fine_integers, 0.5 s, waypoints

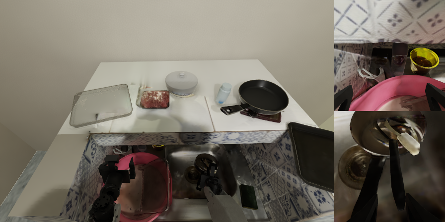R 468 -182 132, 52 -16 -84, -26 -96 2, 35. L 453 256 415, 93 2 -35, 2 -100 0, 89. Base. Camera 159 60 1032, 69 0 -72, 0 -100 0
46805,-18197,13201,29031,-3838,8531,3470,45283,25643,41514,-25729,-210,-17761,8938,0,0,0

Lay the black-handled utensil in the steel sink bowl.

46136,-18928,12940,29675,-2911,7910,3526,45282,25645,41492,-25732,-211,-17757,8938,-3,6,7
